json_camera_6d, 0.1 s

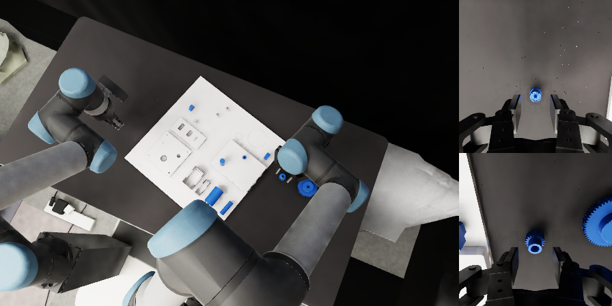R 175 66 1103, -24 52 82, 78 61 -16, 35. L -377 -102 1136, 0 25 97, 77 62 -15, 30. Camera 1130, 0 -24 -97
{"right": {"position": [0.175, 0.066, 1.103], "rotation": [0.577, -0.599, 0.555, 0.780, 0.606, -0.156], "gripper": 0.035}, "left": {"position": [-0.377, -0.102, 1.136], "rotation": [0.640, -0.744, 0.190, 0.768, 0.621, -0.154], "gripper": 0.030}}

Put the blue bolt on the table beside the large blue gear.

{"right": {"position": [0.173, 0.064, 1.090], "rotation": [0.629, -0.712, 0.312, 0.773, 0.617, -0.149], "gripper": 0.034}, "left": {"position": [-0.377, -0.102, 1.136], "rotation": [0.640, -0.745, 0.190, 0.769, 0.621, -0.153], "gripper": 0.030}}
